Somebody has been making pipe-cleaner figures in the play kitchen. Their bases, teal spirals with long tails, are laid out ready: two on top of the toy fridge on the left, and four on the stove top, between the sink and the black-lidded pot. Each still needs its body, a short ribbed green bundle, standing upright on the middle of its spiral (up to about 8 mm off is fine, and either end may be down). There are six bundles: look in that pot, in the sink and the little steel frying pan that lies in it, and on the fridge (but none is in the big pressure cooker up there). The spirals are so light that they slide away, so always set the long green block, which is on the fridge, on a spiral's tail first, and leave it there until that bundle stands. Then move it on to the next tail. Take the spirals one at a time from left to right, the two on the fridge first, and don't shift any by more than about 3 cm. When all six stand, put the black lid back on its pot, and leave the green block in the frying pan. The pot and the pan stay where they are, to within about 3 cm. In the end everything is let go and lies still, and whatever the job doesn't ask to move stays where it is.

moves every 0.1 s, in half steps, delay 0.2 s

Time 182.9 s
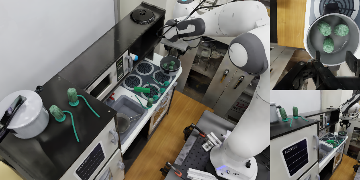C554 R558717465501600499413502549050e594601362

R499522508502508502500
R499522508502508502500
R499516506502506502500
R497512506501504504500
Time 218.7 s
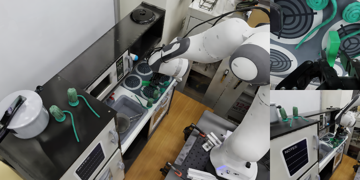C554 R523735432465593506483500401032e589598353

R516434504495516495507
R531426510491532491507
R550424519488544488505
R559428523488550488500
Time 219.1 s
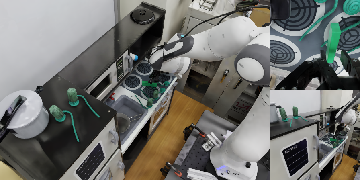C554 R523727434466594508479501402039e593597350

R569438528488552488500
R572448532488552486500
R575462539488554486500
R578472547488554486500
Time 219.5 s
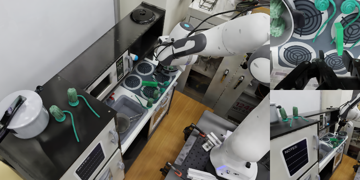C554 R532717439473596511456498410038e599594346

R579486558488554486500
R578496564488554484500
R556502548490540486500
R548512549492536487500
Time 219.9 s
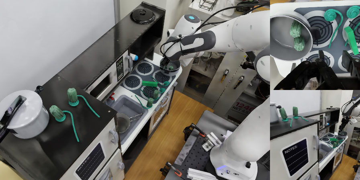C554 R543713445481597512434496425038e603594345

R542520546492534487500
R542522548492532487500
R536520544494526487500
R529524536494524487500
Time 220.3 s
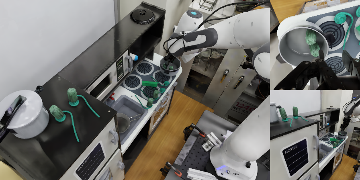C554 R549714450486598511423496436038e602594347

R522528531493522489500
R516528527495520489500
R516528527495518489500
R517526525495518489500
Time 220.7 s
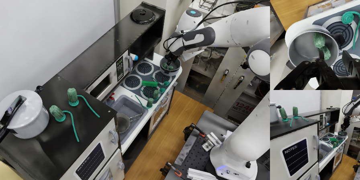C554 R552716453489599510417497444038e600595350

R517526525495518489500
R517524525495518489500
R515520524497514490500
R513516522497510492500
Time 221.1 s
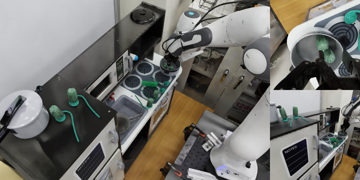C554 R553719454491599509414497450038e599596352

R511512520499508492500
R512508518499506492500
R510506516499506492500
R510506516499506492500
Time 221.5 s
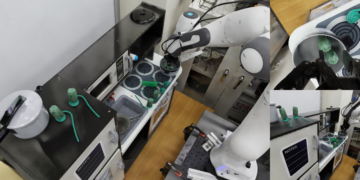C554 R553720455492599509412498452038e598596353

R510506516499504494500
R506506513499504494500
R505506509
R501504504
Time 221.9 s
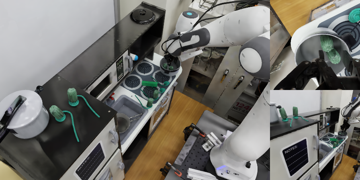C554 R555721456494599509412499453038e597597354

hold
hold
R496498497
hold
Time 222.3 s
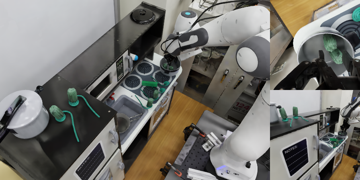C554 R555721457496600509411501454038e596597355

hold
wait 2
R503510496492510499500
R503520494485520494500
R500532498486516496500
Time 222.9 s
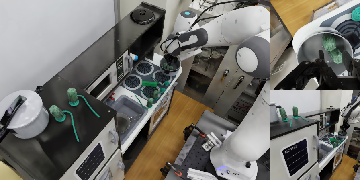C554 R555721456496600508411500455038e596598355

R495542505492510497500
R493548507496506499500
R493546505
R491540507
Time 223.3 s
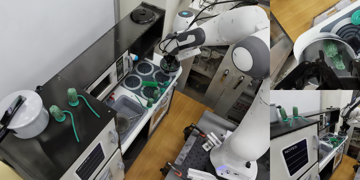C554 R556726455500600503408501461038e594599357

R488526510
R486522510503502505500
R486520510503500505500
R486524510503500507500
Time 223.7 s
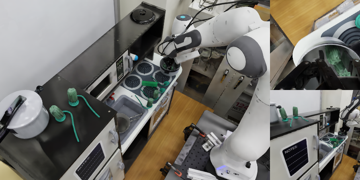C554 R557730455501600501408502462038e592600360

R487526508503500507500
R487526508503500507500
R487520508503500505500
R487514506503498507500
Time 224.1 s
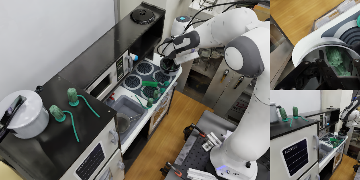C554 R556732455501600501407502462038e591601361

R487510506503498507500
R487506506503498507500
R487506506503498507500
R487506506503498507500
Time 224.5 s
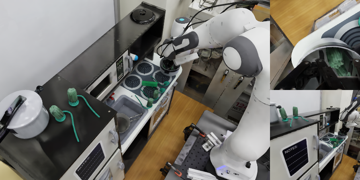C554 R556733455501600501407502462038e590602361

R491506505
R497506504
R502504502
R504502501
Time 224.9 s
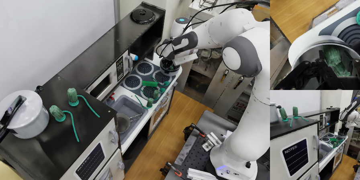C554 R554734456499600503408500462038e590602362

hold
hold
hold
hold
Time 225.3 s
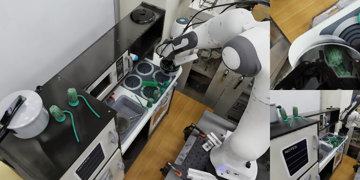C554 R555734457499600503408500461038e590602362

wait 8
R500498498500500500462
R500498498500500500462
R500498498500500500465
R500498498500500500474
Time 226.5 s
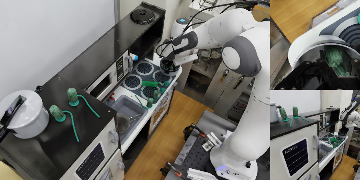C554 R555734456499600502408500461026e590602362

R500498498500500500482
R500498498500500500482
R500498498500500500482
hold
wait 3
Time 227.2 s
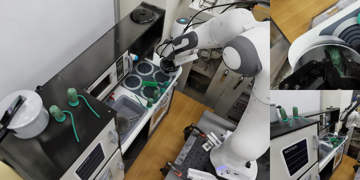C554 R555734456498600503408500461019e591601361

R500482500
R500460500
R502414498
R505374493
R492370469499488496490
R480380445499476496490
R467420423499468494490
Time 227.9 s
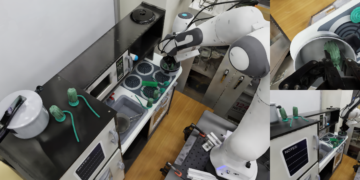C554 R554721456497600503409499459019e595598356

R463458408499464494490
R469484417499466494490
R475508418499466494490
R479520420499464494490
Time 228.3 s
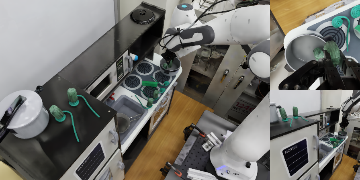C554 R547710445497600504416499445019e601594347

R483522433501468496490
R480528439503468496490
R482530445502468498490
R483532451502470498490
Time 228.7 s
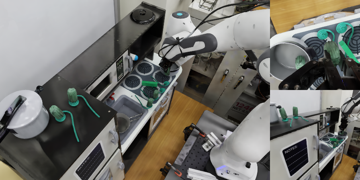C554 R543713433498600502426500433019e603593343

R489524466504476499490
R491524477504480499490
R496524485504482499490
R497524492502482498490
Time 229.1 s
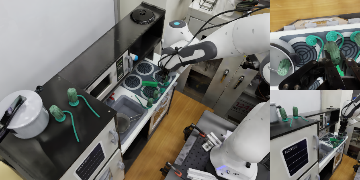C554 R540718426498600502435500424019e603593341

R497522495502484498490
R496520497502486498490
R494520499502488498490
R492522501502488498490
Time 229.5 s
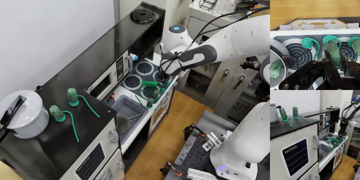C554 R540721423498600502441500419019e603593341

R492522501502488498490
R492520503502490498490
R493516507502494498490
R495512509
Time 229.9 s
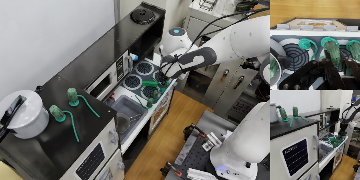C554 R540723422497600503445501417019e603593341

R494510511
R494508511
R494508511
R495508509
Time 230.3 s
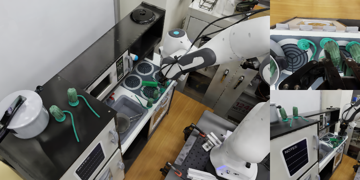C554 R540724422497600503446501416019e602593341

R497506510
R497502510
R499498510
R499496508
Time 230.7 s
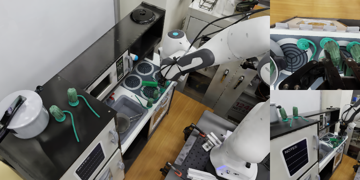C554 R539725422498600503446501416019e601593342

R501498504
hold
R504500499
R503498496
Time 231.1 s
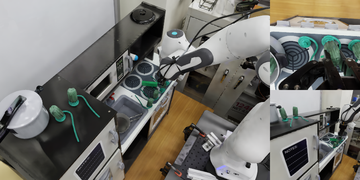C554 R539725423498600504446502416019e601593343

R503498496
R501498496
R501498496
R503498496
R503498496
R503498496
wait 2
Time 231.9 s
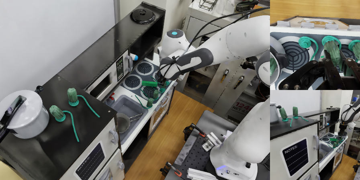C554 R539725423498600504446502416019e601593343

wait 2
R500504500
R498510500
R498512500
R498518500
R496524499
R496524501
R496528501
R495530503
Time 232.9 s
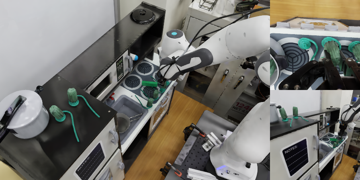C554 R539726423499600503446502416019e600594343

R493528505
R493526505
R491524505
R491520505
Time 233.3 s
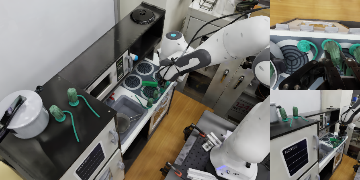C554 R540728422500600502447502416019e599594344

R492516503
R492514503
R492512503
R494512501
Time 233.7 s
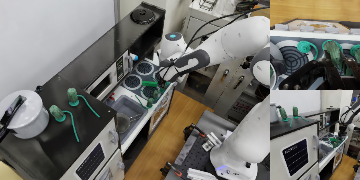C554 R539729423500600503447502415019e598594345

R496510499
R498506498
hold
hold
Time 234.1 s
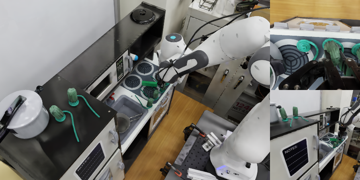C554 R539731423498600503446502416019e597594345

hold
hold
hold
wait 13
R502500500498500500515
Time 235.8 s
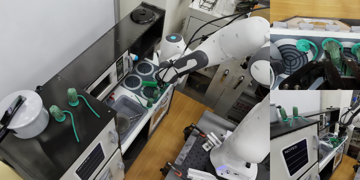C554 R538731423498600504446502416019e597594345

R502500500498500500515
R502500500498500500515
R502500500500500498507
hold
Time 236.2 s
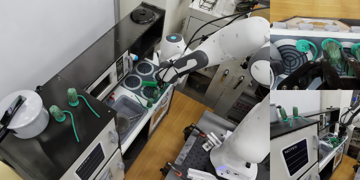C554 R538731423498600503446501416034e597594345

hold
hold
hold
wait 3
R502498502500500500516
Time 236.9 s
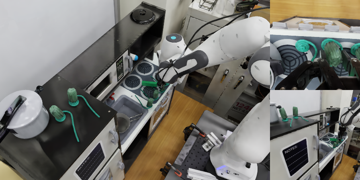C554 R538731423498600503446502416033e597594345

R500498502500500500516
R500498502500502500513
hold
hold
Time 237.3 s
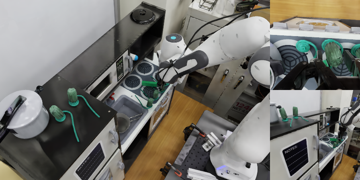C554 R539731423498600503447502415049e597594345

hold
hold
hold
hold
hold
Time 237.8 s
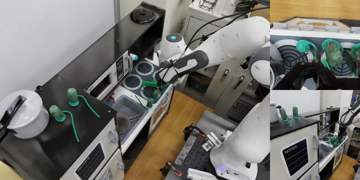C554 R539731423498600503446502416049e598594345

hold
R500488502
R500478500
R500454500
R500436498
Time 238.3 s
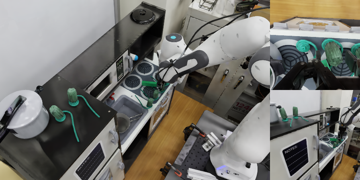C554 R539730423498600503446502416049e599594345

R489434505503486510495
R480438511507474521500
R469458516508462529500
R461474519509456536500
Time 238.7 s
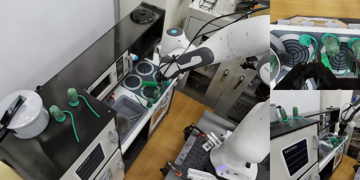C554 R537720424496600505449502414044e602593342

R452498527513454538500
R445516531513456536500
R458524524512468526500
R464538523510478516500
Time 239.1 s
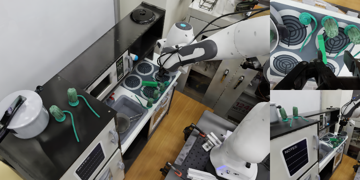C554 R530715427476597505469497405044e604593340

R468544524509484509500
R468546526509488507500
R470544528509490507500
R474540529507492505500
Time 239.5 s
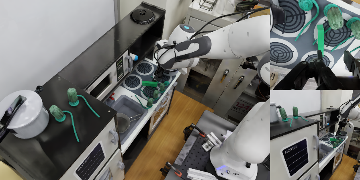C554 R526719428469595504478497403044e601593343

R478534527507494505500
R480530527508494503500
R480528525508494503500
R481528523508496503500
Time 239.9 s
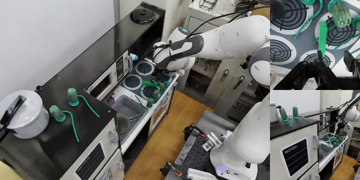C554 R523723429467594503481497402044e597595346

R483528522508496503500
R487524520508498503500
R491520519508498503500
R494516517508498501500
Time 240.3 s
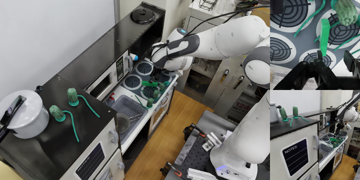C554 R522725430466594503482497402044e594595347

R495514518508498501500
R495514518506498501500
R496514516506498501500
R496514514
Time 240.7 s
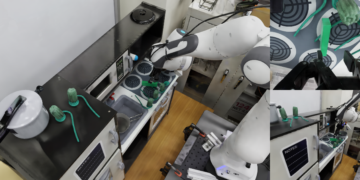C554 R521725430465594504483498402044e593596348

R497510510
R497506506
hold
hold
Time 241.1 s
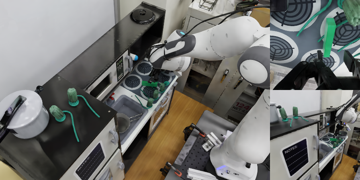C554 R521727432465594505483500401044e592597349

R504496501
R504496499
R503498496
R501498496
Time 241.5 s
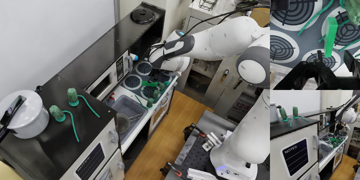C554 R521727433465594506483500401044e591597349

R501498496
R501498496
R503498496
R503498496
R503498496
R501498496
R501498496
R501498496
R501498496
R501498496
R501510496500502500500
R499522496
R499534496
R498540500
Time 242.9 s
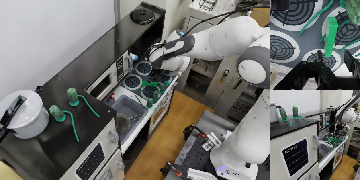C554 R520727432465593506483499402044e591597349

R499544504
R499536508
R499534510
R498532512
